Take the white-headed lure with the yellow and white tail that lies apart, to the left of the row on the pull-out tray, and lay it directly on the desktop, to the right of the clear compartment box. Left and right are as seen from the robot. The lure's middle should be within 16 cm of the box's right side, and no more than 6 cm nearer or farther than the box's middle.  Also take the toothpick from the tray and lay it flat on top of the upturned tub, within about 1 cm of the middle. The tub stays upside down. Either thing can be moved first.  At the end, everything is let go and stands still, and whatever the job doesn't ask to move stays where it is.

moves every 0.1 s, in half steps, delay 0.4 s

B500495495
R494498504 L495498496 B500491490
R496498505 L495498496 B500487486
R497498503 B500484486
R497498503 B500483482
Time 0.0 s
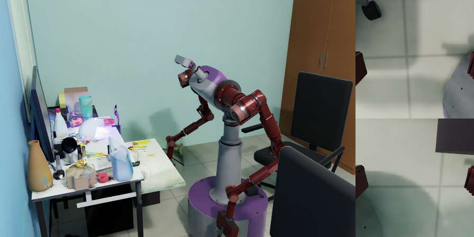C519 R480821792485599497465498594092e563699827 L565819609485599497467498594092e647689633

R497498503 B500483481
B500483481
B500483481
B500487486
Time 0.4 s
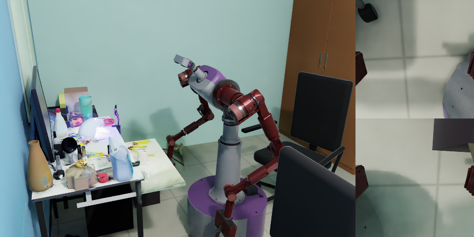C519 R480821796486599497466498594092e564699830 L562819612485599497468498595092e645689634

B499491491
hold
hold
hold
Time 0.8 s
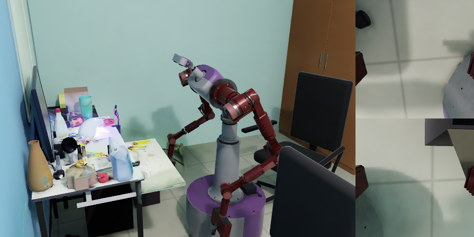C519 R482821804485599498470498595092e566699834 L557819617485599497472498596092e640689636

hold
hold
L493484510
L486466521
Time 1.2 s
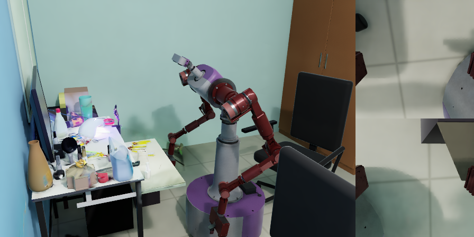C519 R482821807485599498471498596092e567699836 L555819619485599498473498596092e639689637

L481448530
L477438537502498501500
L470424546502498501494
L466412553501498502494
L464402560501498502492
L464398562502498501494
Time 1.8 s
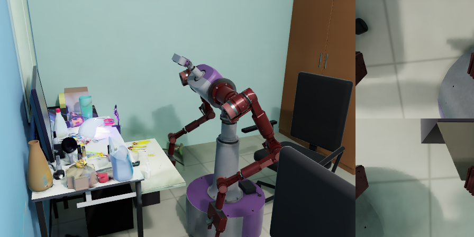C519 R482821807485599498471498596092e567699836 L551811623485599498473498596092e640688641

L459396563502498501493
L459394563501498502494e492498521
L459394563501498502494e489504509
L460396559502500501495
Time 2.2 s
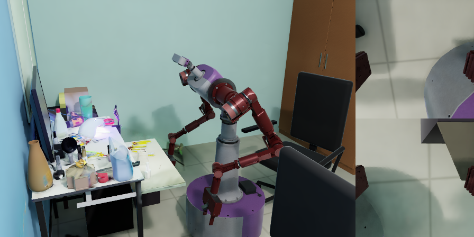C519 R482821807485599498471498596092e567699836 L544792634484599498472497596084e641685648

L458396559502498501494
L457394563503498503495
L457394563503498503493e454530510
L458394561501498502495e438542499
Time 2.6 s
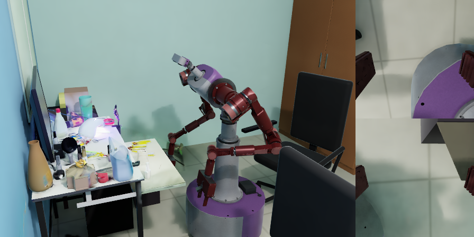C519 R482821807485599498471498596092e567699836 L536770648484599499470496595076e639685655

L456394558499500502494
L457394563501498502495
L454396568506494502493
L446398559503498503494
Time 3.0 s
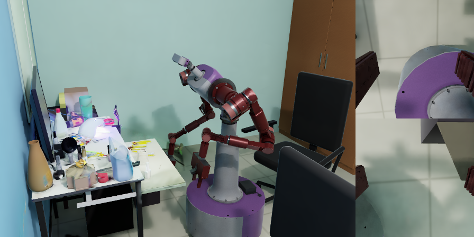C519 R482821807485599498471498596092e567699836 L528748661483599501469494595068e630688664

L431408553501500504493
L417418551498500506495
L402432545496500505495e296550442
L395444539495502505500
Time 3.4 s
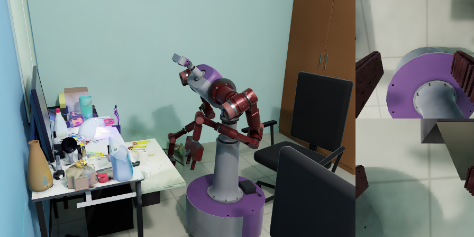C519 R482821807485599498471498596092e567699837 L519726674483599501467493594060e612689678

L387458532492502506495
L384468529492500506500
L384472529495500505500
L382474529495500505500e354454450
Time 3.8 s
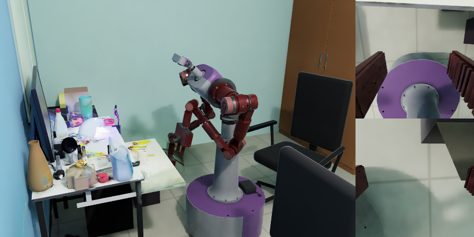C519 R482821807485599498471498596092e567699837 L502710685481598501466492594053e576701668

L389478525493500504494e371448455
L396480520493500504494
L412490517495500503500
L424498512495500503500e434458475
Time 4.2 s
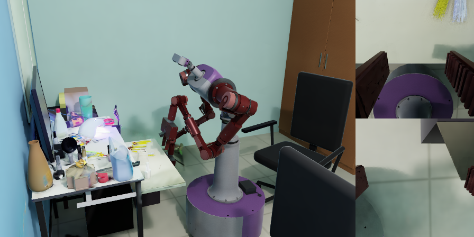C519 R482821807485599498471498596092e567699837 L478704692478598497466496594050e544698659

L433512502e447466466
L439524495
L452532493
L462536489e476486460
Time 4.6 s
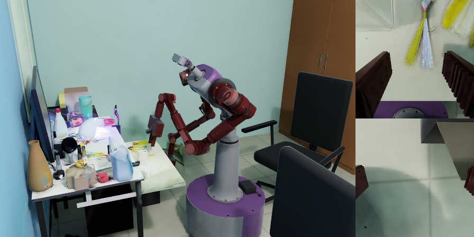C519 R482821807485599498471498596092e567699837 L458702697476597492466499594045e524688653

L474528490e474484453
L480518488
L491508493
Le494496490
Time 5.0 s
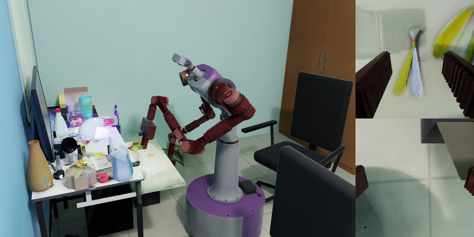C519 R482821807485599498471498596092e567699837 L447708697476597492466500594045e517684648

Le494496492
hold
hold
hold
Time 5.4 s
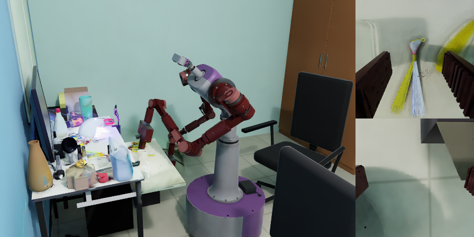C519 R482821807485599498471498596092e567699837 L444711695476597491466500594045e514682642

L502508499500500500494
L505514497500500500494
L505526497500502500487e497500472
L503536497500502500487e496498463
L501532496500502500493
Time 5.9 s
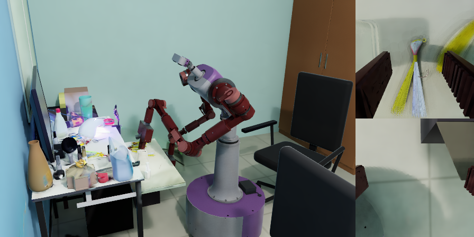C519 R482821807485599498471498596092e567699837 L444711695476597491466500594043e513682641

L501524498
L502518499
L502516501e489490480
L500508500e487486482
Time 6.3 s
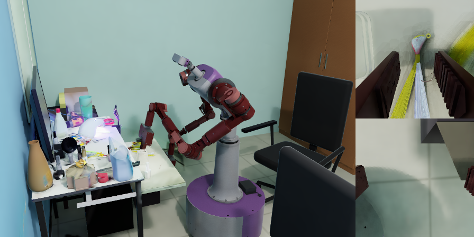C519 R482821807485599498471498596092e567699837 L444717694475597492467500594029e514683637

L497500497
hold
hold
L500500500500498500494
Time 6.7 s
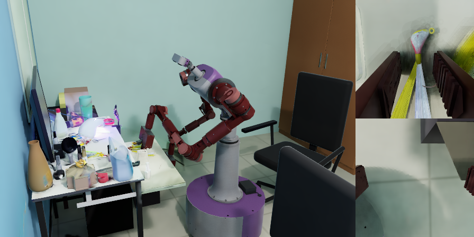C519 R482821807485599498471498596092e567699837 L445720695476597492467500595028e514683634

L500500500500500500494
L500500500500500500487
L500500500500500500487
L500500500500500500491
L500500500500500500493
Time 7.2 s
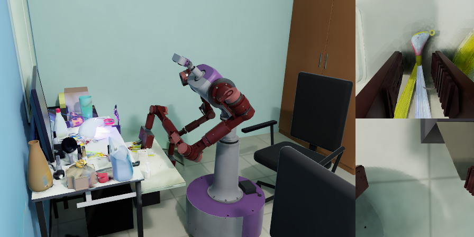C519 R482821807485599498471498596092e567699837 L445720695475597492467500594024e513682633

L500500500500500500495
L500500500500500500495
L500500500500500500495
L500500500500500500495
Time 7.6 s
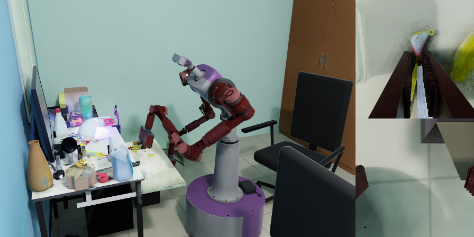C519 R482821807485599498471498596092e567699837 L445720695475597492467500594008e513682633

L500490500500500500504
L500478500
L500466500
L500456500e471470492
L500444500e465462490
L496436499
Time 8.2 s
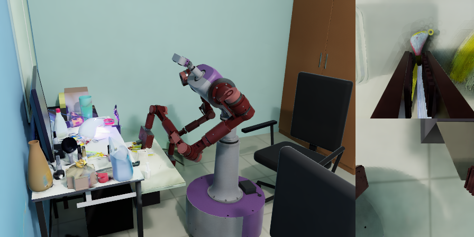C519 R482821807485599498471498596092e567699837 L445719694475597492467500594007e512681633

L498442501
L499448502
L500460500e474466490
L500470500e474464482
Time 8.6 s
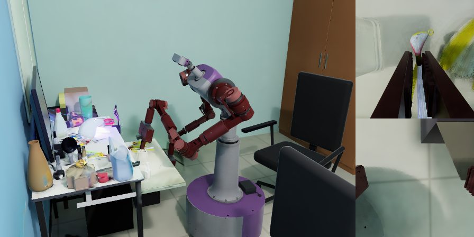C519 R482821807485599498471498596092e567699837 L445709694476597492467500594007e508676632

L498484499
L498496499
hold
hold
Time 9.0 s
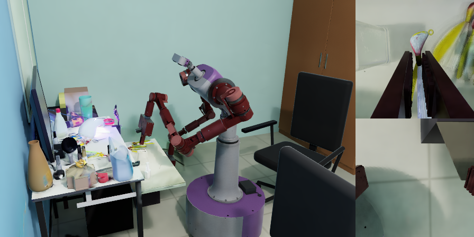C519 R482821807485599498471498596092e567699837 L445700694476597492467500594007e503671632

L494492498
L488486497
L477474493
L467464493e469450485
L448456487e463434483
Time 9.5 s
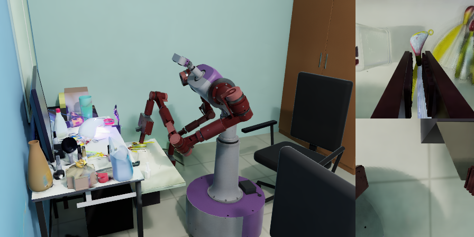C519 R482821807485599498471498596092e567699837 L445698694475597492467500594007e501668631

L433452481
L412466475
L396478472
L394488472
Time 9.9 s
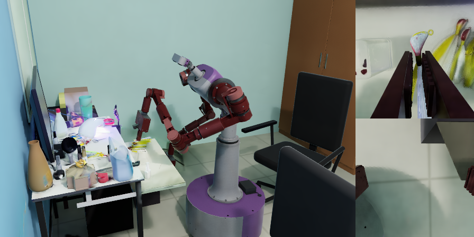C519 R482821807485599498471498596092e567699837 L439692693476597492468500595007e497662630

L399494473500498500500e476434512
L415500478e482440513
L427502479
L451518488
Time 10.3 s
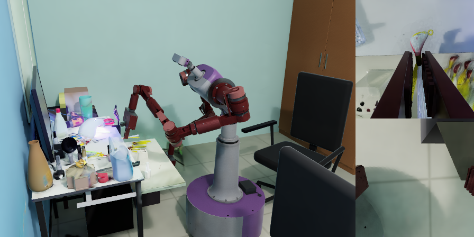C519 R482821807485599498471498596092e567699837 L420687687476597492467500595007e492650630

L469532491
L486534498
L496530499e498496491
L500522500e498490487
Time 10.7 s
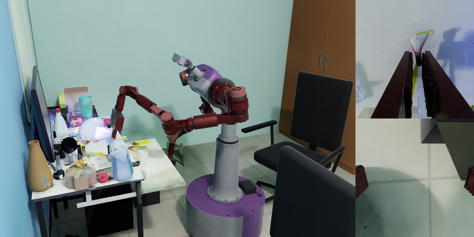C519 R482821807485599498471498596092e567699837 L403688683476597491466500594007e488640633

L501514498
L499504498
hold
hold
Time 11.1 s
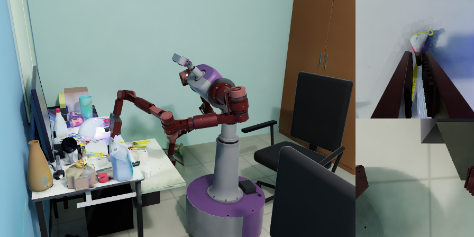C519 R482821807485599498471498596092e567699837 L400694683476597492467500594007e488640635

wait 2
L500500500500498500524
L500500500500498500524
L500500500500500500509
hold
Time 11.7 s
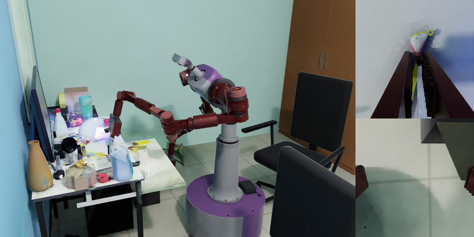C519 R482821807485599498471498596092e567699837 L400695683476597491467500594007e488639634

hold
hold
L502492501
L506482502
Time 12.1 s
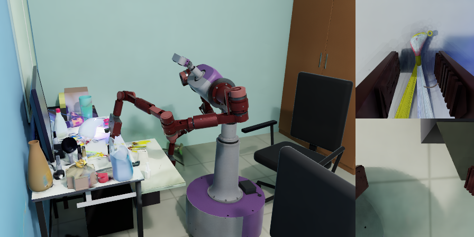C519 R482821807485599498471498596092e567699837 L400695683476597492466500594030e488639634

L510466503
L513452504
L523452500e493470473
L532456497e496474463
L530470490498514499500
L527484491497528497500
L535492487495540495500
